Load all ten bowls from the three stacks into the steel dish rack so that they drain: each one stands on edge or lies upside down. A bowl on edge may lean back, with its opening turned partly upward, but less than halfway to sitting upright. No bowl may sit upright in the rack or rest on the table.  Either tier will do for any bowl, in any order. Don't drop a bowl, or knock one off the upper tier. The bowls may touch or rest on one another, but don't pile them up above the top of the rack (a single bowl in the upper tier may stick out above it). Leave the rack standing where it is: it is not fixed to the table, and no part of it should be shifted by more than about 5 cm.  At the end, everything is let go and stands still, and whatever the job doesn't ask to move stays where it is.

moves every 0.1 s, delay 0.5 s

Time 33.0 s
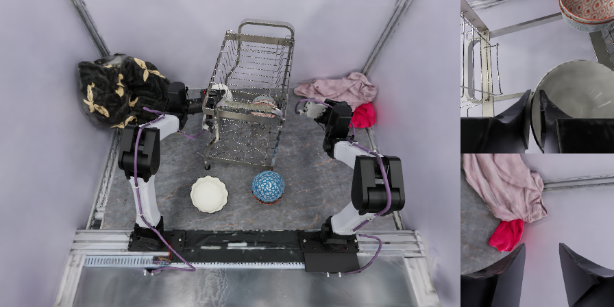C561 R601693411522526594527406520040 L491686422597509523487598517009

L503482507507499499492
L501478506508499499492
L501480505507500499492
L501482504507500499492
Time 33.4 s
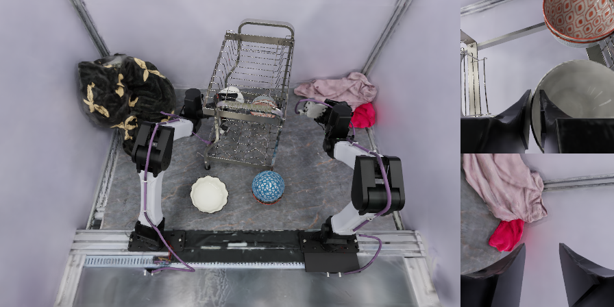C561 R601693411522526594527406520040 L503695425596508526486597521009

L501483504506500499492
L501488502504501500492
L501494500
hold
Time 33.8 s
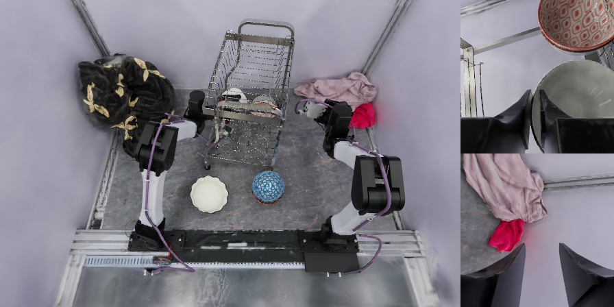C561 R601693411522526594527406520040 L505696425596508527486597522009

L500501498
L500502498
L500502498
L500502498
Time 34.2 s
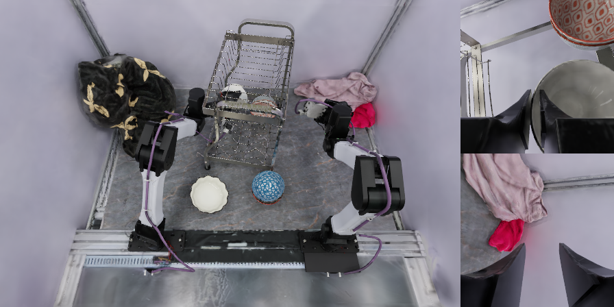C561 R601693411522526594527406520040 L506692426596506527487596526009

hold
hold
hold
hold
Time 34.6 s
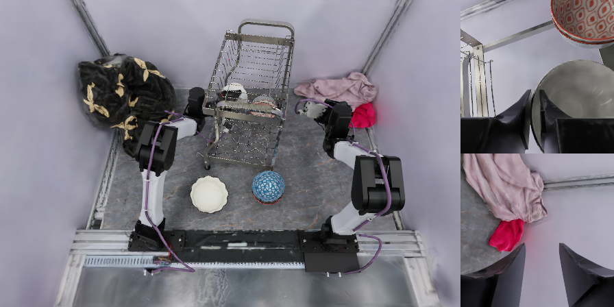C561 R601693411522526594527406520040 L506692426596506527487595528009

hold
hold
L503503506502497498492
L506507513503495497492
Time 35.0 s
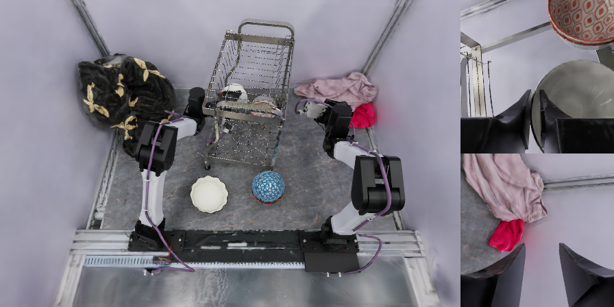C561 R601693411522526594527406520040 L506692426596507527486595527009

L508512515503494497492
L508519517503494497492
L508525514501495498492
L508526511501497498492
L506523507501497498492
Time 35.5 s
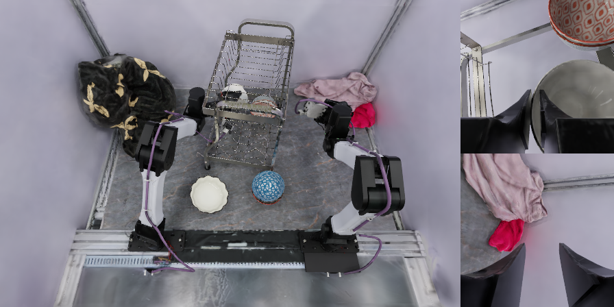C561 R601693411522526594527406520040 L506692426596506526486595527009

L504521505501497498492
L502522501497497499492
L501526497493497500492
L501527495489498501492
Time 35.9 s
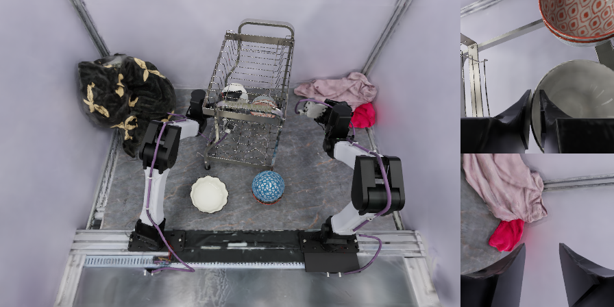C561 R601693411522526594527406520040 L507696429595504529487594530009

L501529494485498502492
L501525495484498502492
L502520496483498503492
L502515496483498503492
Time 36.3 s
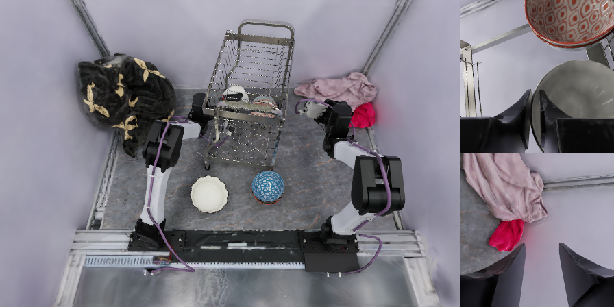C561 R601693411522526594527406520040 L507699430595503530487594531009

L501512496482497503492
L499508498483497502492
L497503500486496502492
L497503501489496501492
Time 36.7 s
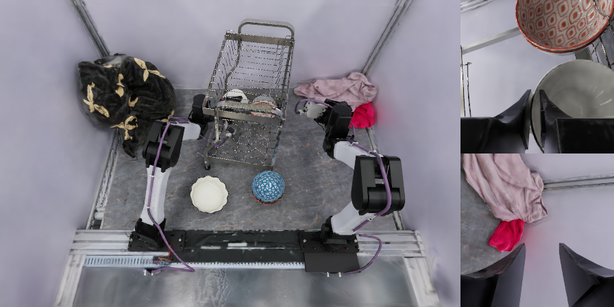C561 R601693411522526594527406520040 L507703429595507530486596524009

L497503502491496501492
L498503502492496501492
L498504502493497501492
L498503502493497501492
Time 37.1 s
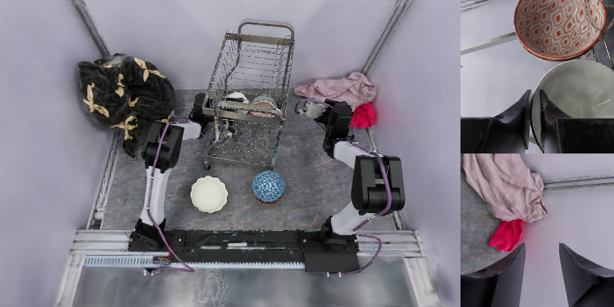C561 R601693411522526594527406520040 L508704428595511528484598516009

L498504502493497501492
L499504502493497500492
L499504501494498500492
L499504500495499500492
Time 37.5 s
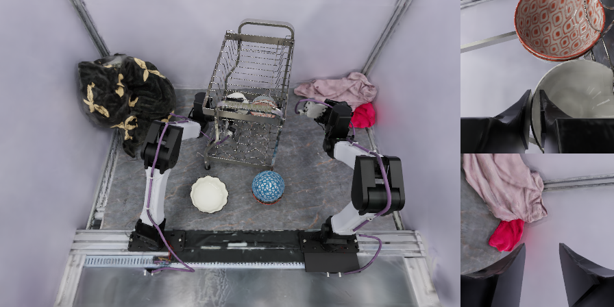C561 R601693411522526594527406520040 L508704427595512528484598513009

L500504499496500500492
L501504498
L501504497
L500504497
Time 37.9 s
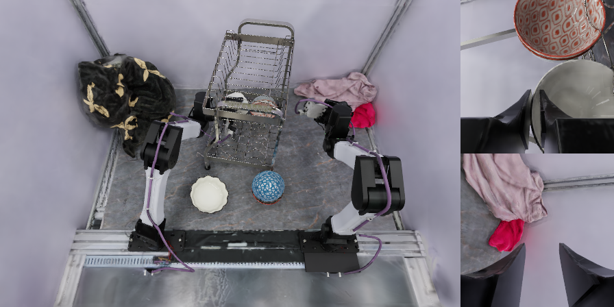C561 R601693411522526594527406520040 L508704428594514530483598510009

L500504497
L501504499500500500532
L503503501502499501532
L502503501502499501528
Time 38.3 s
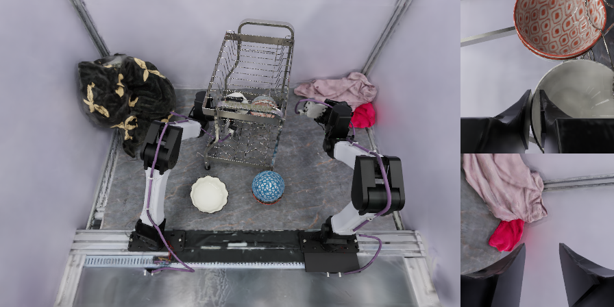C561 R601693411522526594527406520040 L508704428594514531483598508009

L501504502503499501500
L498501497504499501500
L497500491505499500500
L496500484505499500500
L495502480504498500500
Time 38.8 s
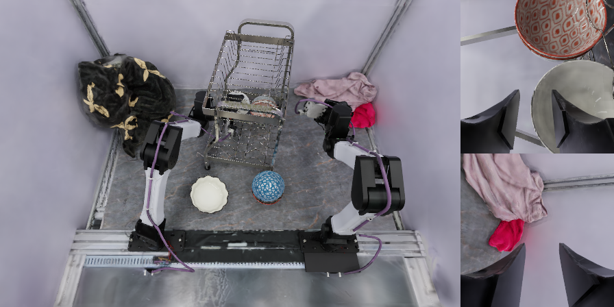C561 R601693411522526594527406520040 L508704428594514531483598506039

L495504479504498501500
L495504480503497501500
L482508486497494502500
L469512492490490502500
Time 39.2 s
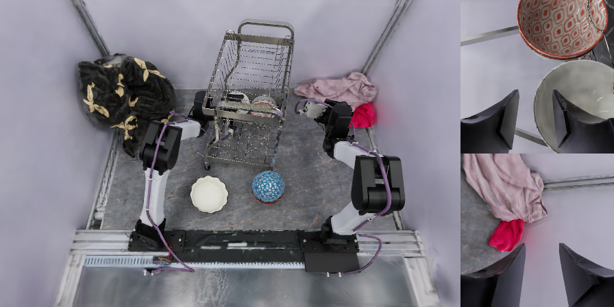C561 R601693411522526594527406520040 L508703427594514531483598507040

L455509507484487502500
L444507519480485503500
L434507522477485504500
L432507517476487504500
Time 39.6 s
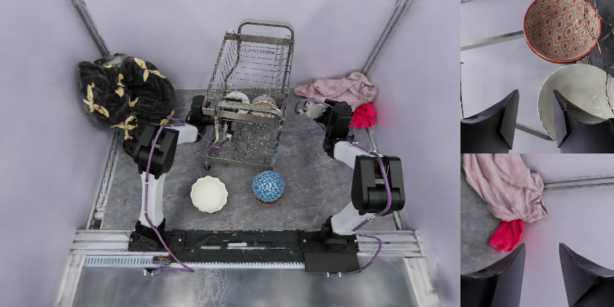C561 R601693411522526594527406520040 L506702420594514531483598506040

L435504499478491504500
L437503482479494504500
L441508460480494506500
L445515445480493508500
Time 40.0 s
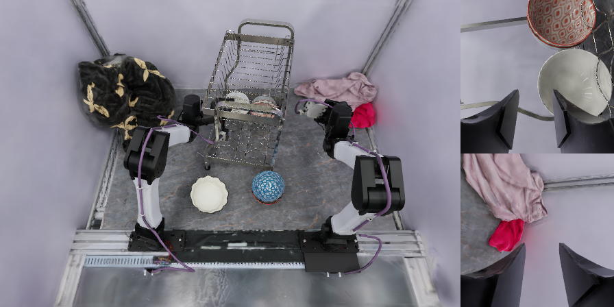C561 R601693411522526594527406520040 L495699420591519537483598491040

L455527428479491513500
L464535421478490516500
L472541418475485521500
L474544416473481525500
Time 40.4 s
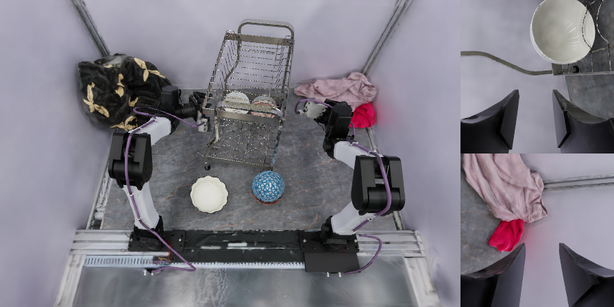C561 R601693411522526594527406520040 L473694422585529544484594470040

L482540415472476528500
L489536412470473529500
L494532414472471529500
L493530419475470528500
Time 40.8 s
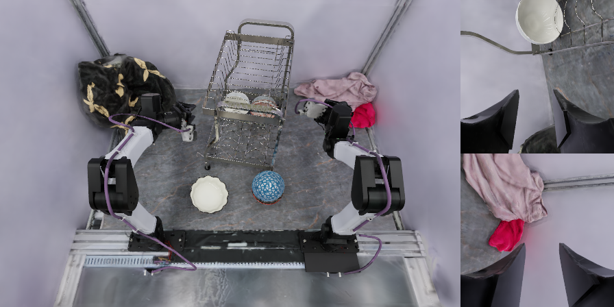C561 R601693411522526594527406520040 L461691404579540547482588456040

L492533429479472527500
L492531439483473526500
L492527448489474524500
L495521453493475523500
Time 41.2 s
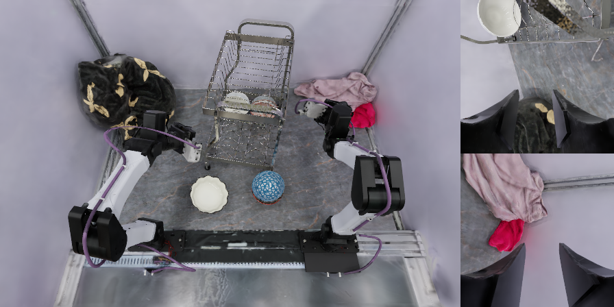C561 R601693411522526594527406520040 L459690378561561550475575439040

L498520453497476522500
L501522453499476523500
L503525450503479523500
L505525450506481523500
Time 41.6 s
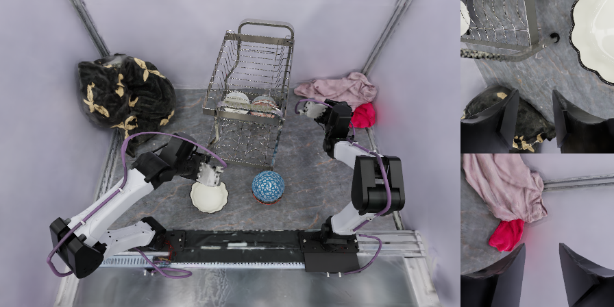C561 R601693411522526594527406520040 L465695349537583543473553420040

L505522459508487520500
L506519468509492517500
L502511486509495512500
L499505498508496509500
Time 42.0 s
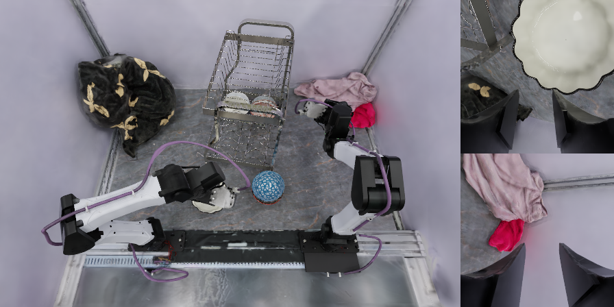C561 R601693411522526594527406520040 L469701330516591539475542413040

L498501507508498507500
L499501509507500507500
L500502509507502507500
L500502509506502508500
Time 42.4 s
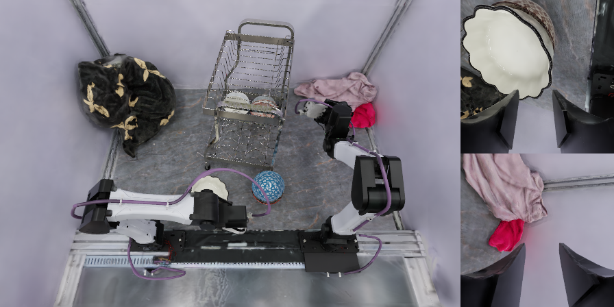C561 R601693411522526594527406520040 L472708313498592540476539411040

L500502508505502507500
L500501506504502505500
L500500504502502502500
hold
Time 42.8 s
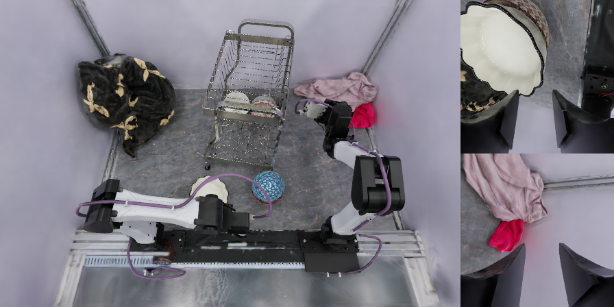C561 R601693411522526594527406520040 L472708312496591542480540411040

hold
hold
hold
L499499495495498504500
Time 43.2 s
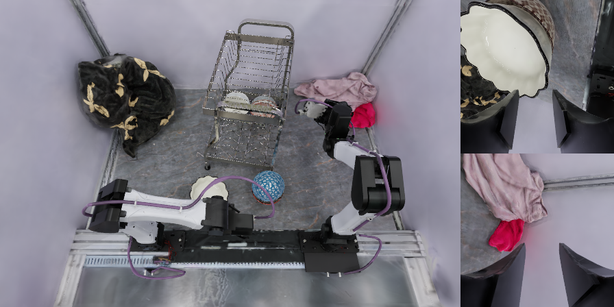C561 R601693411522526594527406520040 L472709314491588546477543413040

L497497492491496507500
L500496489489494509500
L499498488487493510500
L502505490487493508500
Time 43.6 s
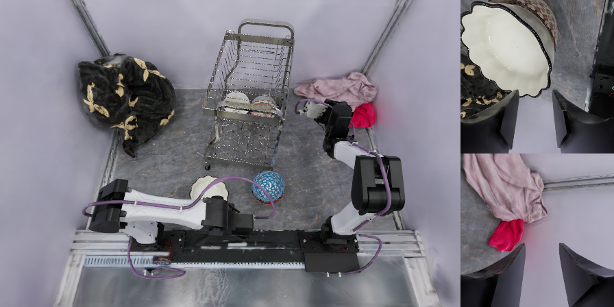C561 R601693411522526594527406520040 L472709314491588547476544413040

L504511493489494506500
L500519496491495503500
L496524498493497502500
L494528500495498500500
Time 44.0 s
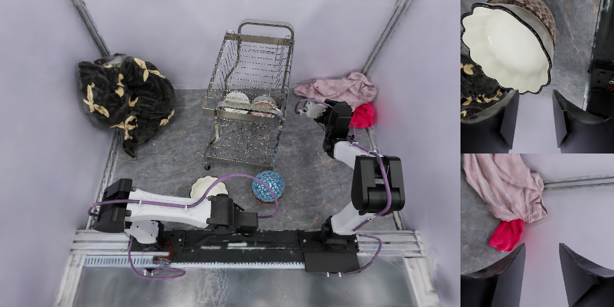C561 R601693411522526594527406520040 L474707313486589543476539411040

L491533500495498500500
L489531500496498501500
L488528500496498501500
L491521498496498501500
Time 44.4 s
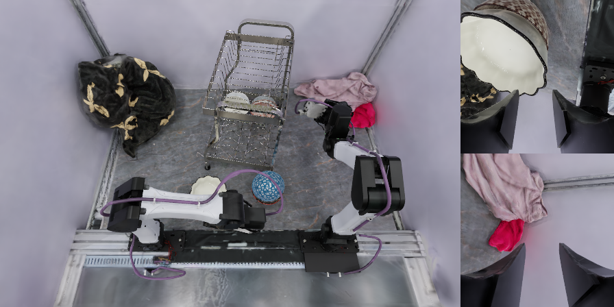C561 R601693411522526594527406520040 L475708313479591537477532408040

L493515497496498500500
L496510497496498500461
L496509496496498500461
L495508496496498501474
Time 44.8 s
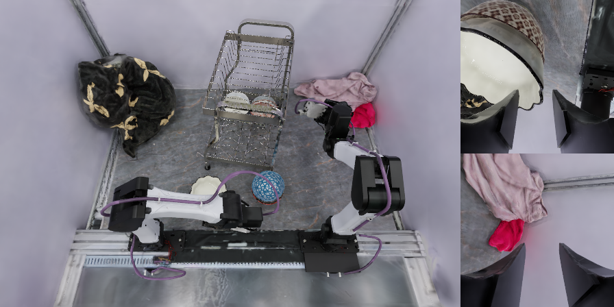C561 R601693411522526594527406520040 L472716314477591535478530407040

L494507497498498501500
L494507497498498501500
L495506497
L495506497
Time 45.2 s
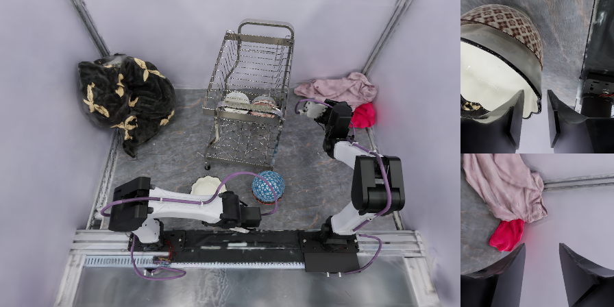C561 R601693411522526594527406520040 L472718314478591534478530407016

L495506497
L495506497
L495506497498498501496
L491498496498498503496
